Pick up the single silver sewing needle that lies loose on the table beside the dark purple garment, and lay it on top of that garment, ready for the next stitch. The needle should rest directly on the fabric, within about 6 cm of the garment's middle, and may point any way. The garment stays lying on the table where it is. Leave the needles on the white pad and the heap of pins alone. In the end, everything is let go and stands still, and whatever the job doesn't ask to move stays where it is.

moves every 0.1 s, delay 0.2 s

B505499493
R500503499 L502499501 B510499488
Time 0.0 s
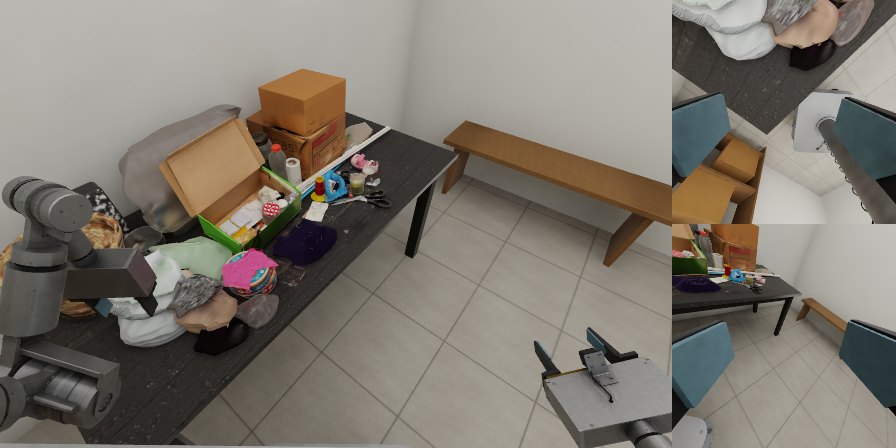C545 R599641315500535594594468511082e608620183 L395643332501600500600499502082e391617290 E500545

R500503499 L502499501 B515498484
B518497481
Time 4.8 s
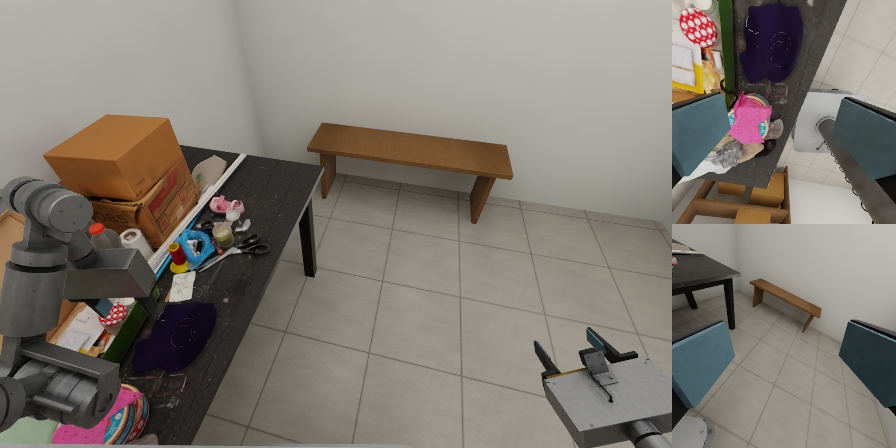C545 R599641315500535594594468511082e608620183 L395643332501600500600499502082e391617290 E500545

B520496480
B519497480
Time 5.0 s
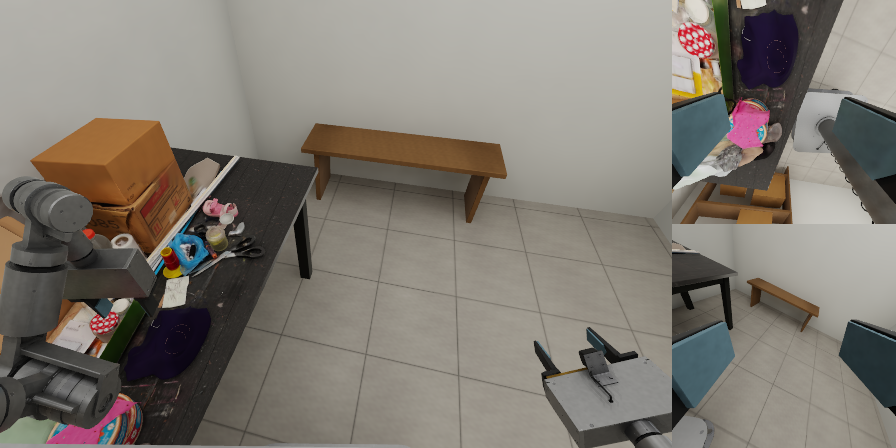C545 R599641315500535594594468511082e608620183 L395643332501600500600499502082e391617290 E500545

B519497480
B519497480
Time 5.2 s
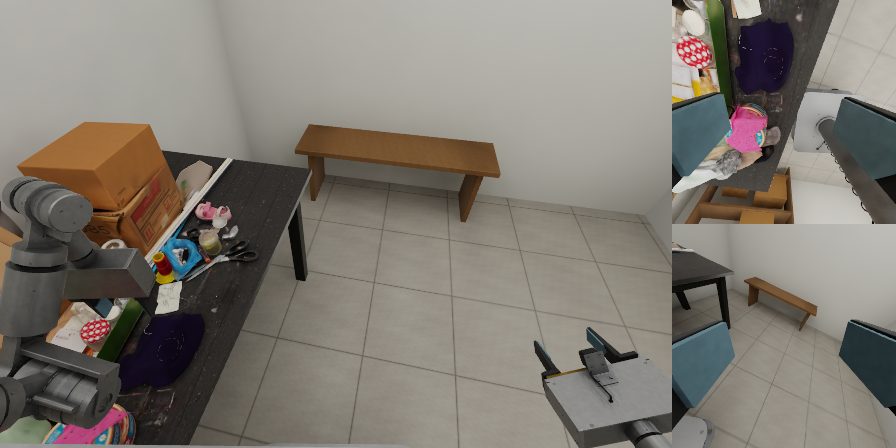C545 R599641315500535594594468511082e608620183 L395643332501600500600499502082e391617290 E500545

B519496480
B520496480
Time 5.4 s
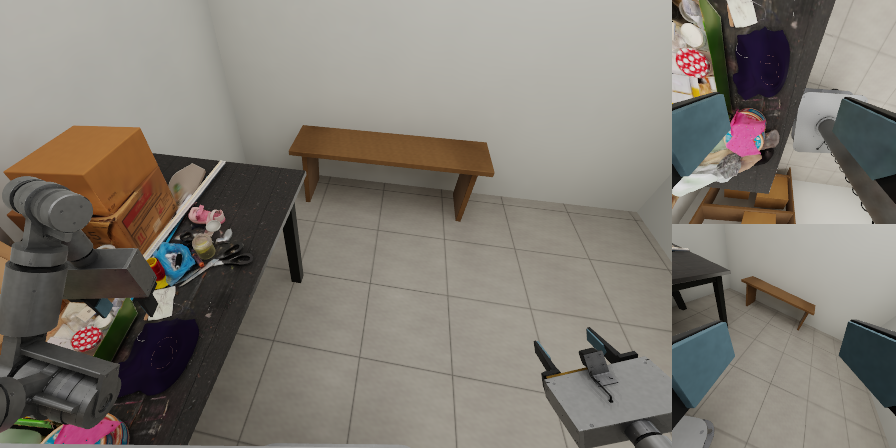C545 R599641315500535594594468511082e608620183 L395643332501600500600499502082e391617290 E500545

B520496480
B520497480
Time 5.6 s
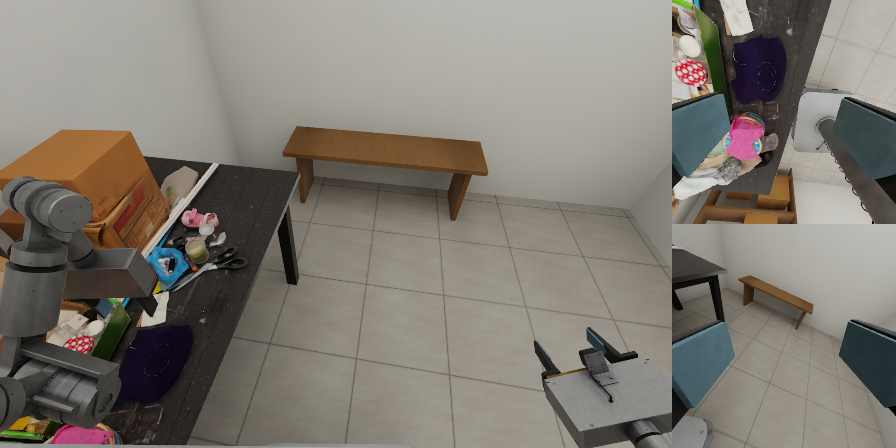C545 R599641315500535594594468511082e608620183 L395643332501600500600499502082e391617290 E500545

B520497480
B519497479
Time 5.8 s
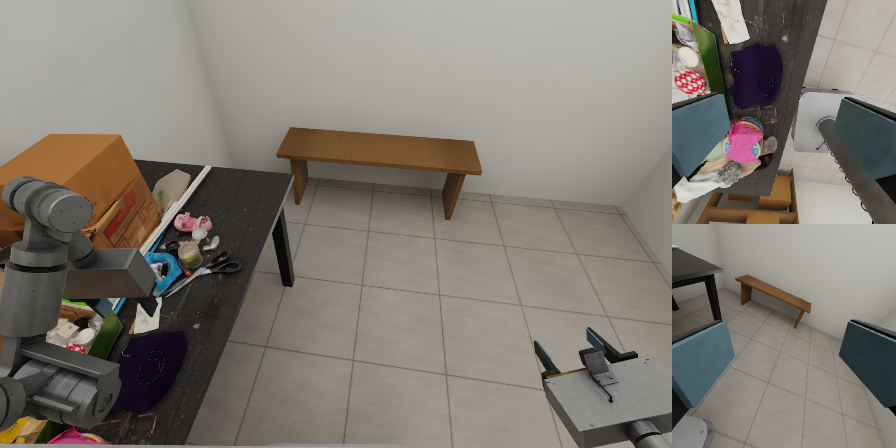C545 R599641315500535594594468511082e608620183 L395643332501600500600499502082e391617290 E500545

B519497480
B519497480
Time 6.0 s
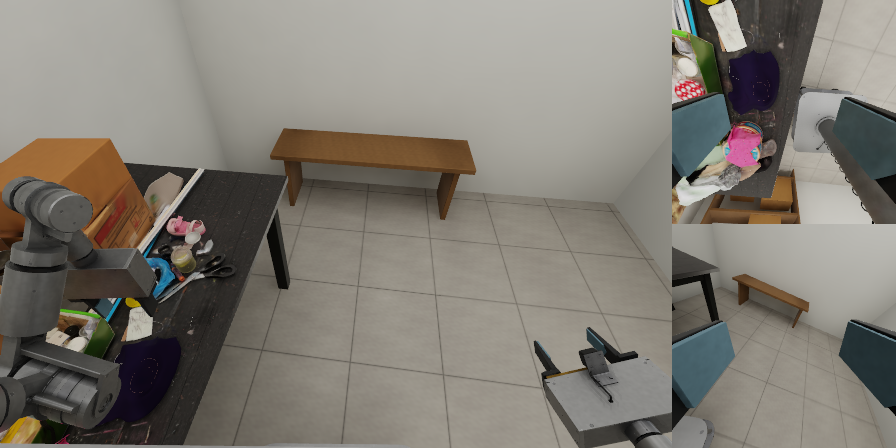C545 R599641315500535594594468511082e608620183 L395643332501600500600499502082e391617290 E500545

B519497480
B520497480
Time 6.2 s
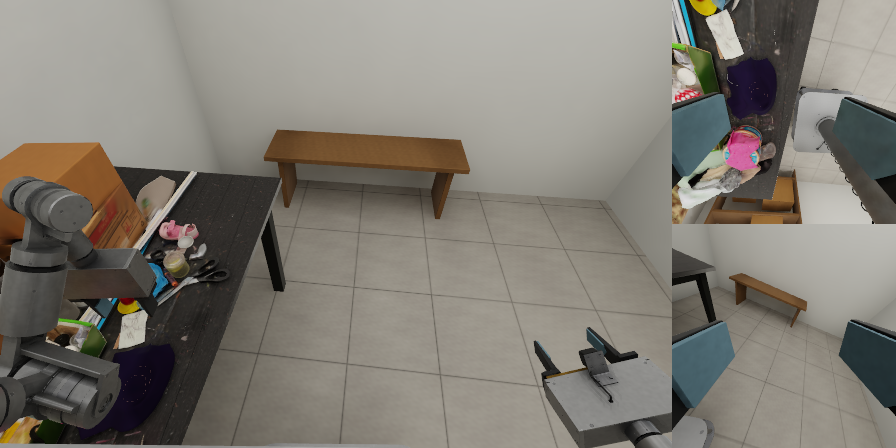C545 R599641315500535594594468511082e608620183 L395643332501600500600499502082e391617290 E500545

B520496480
B520496480
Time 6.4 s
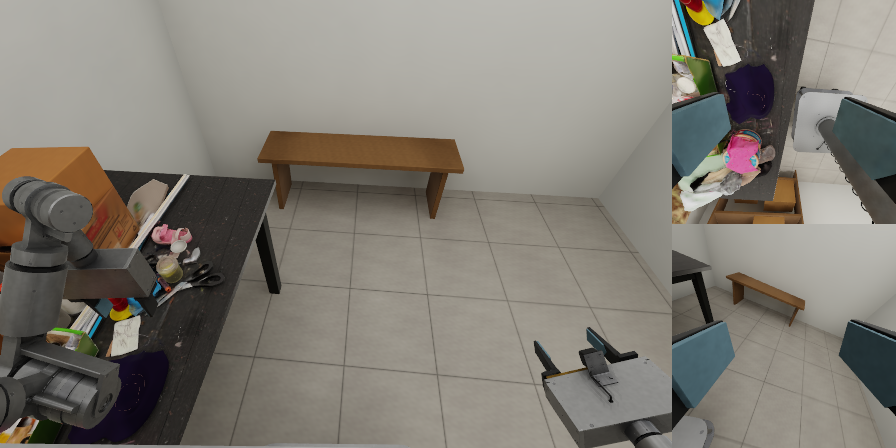C545 R599641315500535594594468511082e608620183 L395643332501600500600499502082e391617290 E500545

B520496480
B519497480
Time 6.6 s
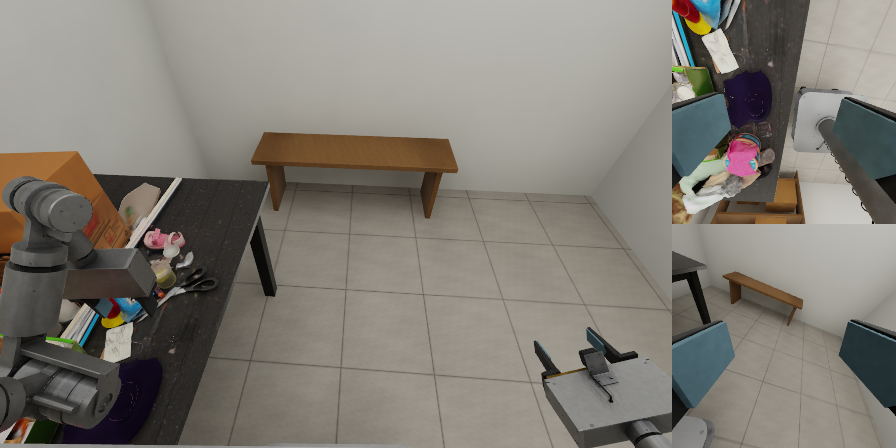C545 R599641315500535594594468511082e608620183 L395643332501600500600499502082e391617290 E500545

B514498485
B509499491
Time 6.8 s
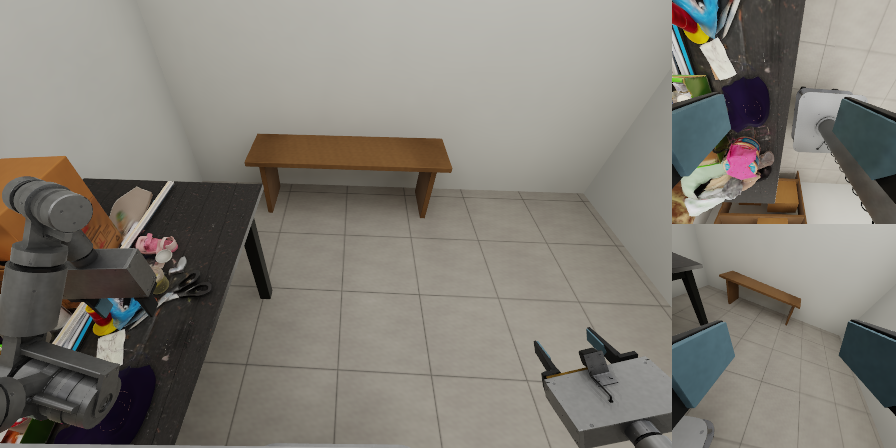C545 R599641315500535594594468511082e608620183 L395643332501600500600499502082e391617290 E500545

B505499495
hold
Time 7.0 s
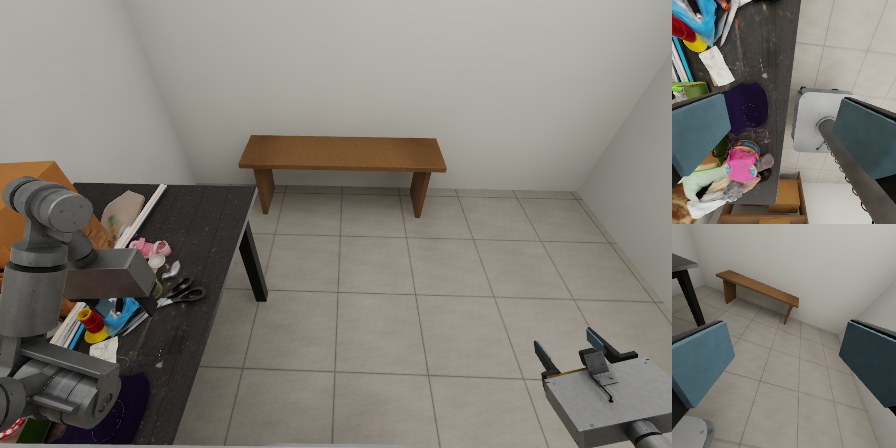C545 R599641315500535594594468511082e608620183 L395643332501600500600499502082e391617290 E500545

hold
hold
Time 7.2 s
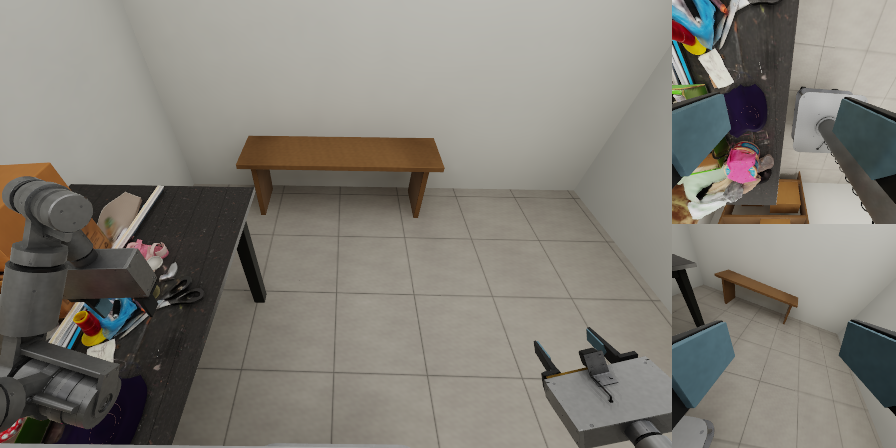C545 R599641315500535594594468511082e608620183 L395643332501600500600499502082e391617290 E500545

hold
L498505501
L495511502
L490522504500498500491
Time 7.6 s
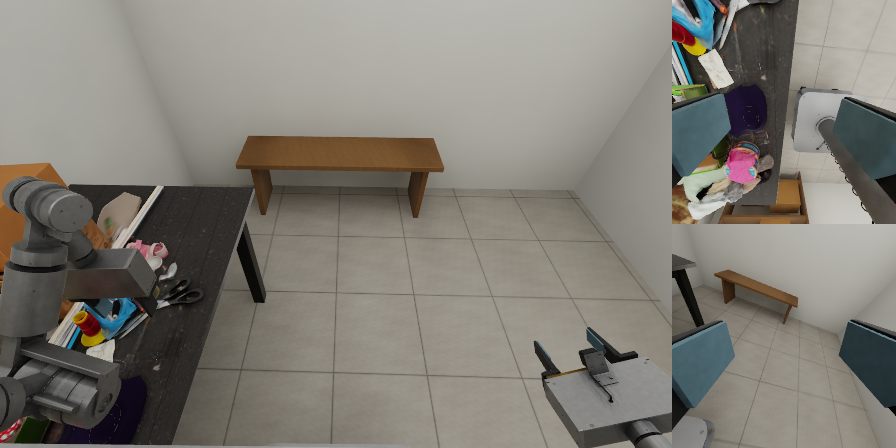C545 R599641315500535594594468511082e608620183 L396643332501600500600499502082e391617290 E500545

L486531506500497500491
L483541507499497501487
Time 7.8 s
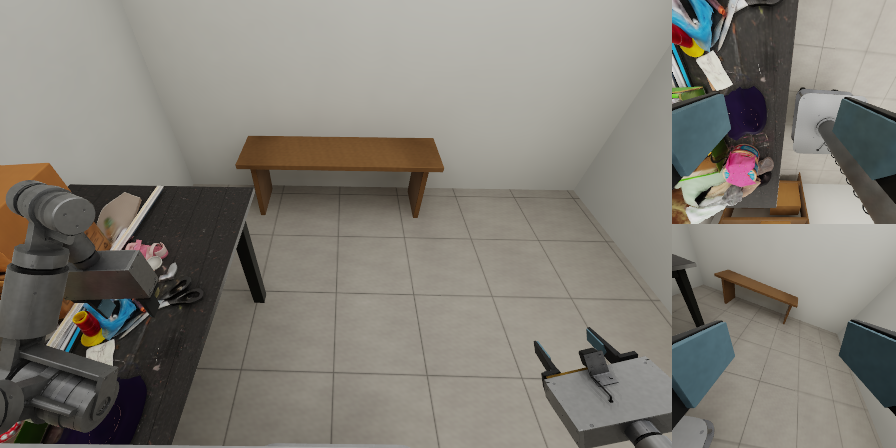C545 R599641315500535594594468511082e608620183 L395645333501600500600499501082e390618289 E500545

L482547508499497501490
L481552507499497501485
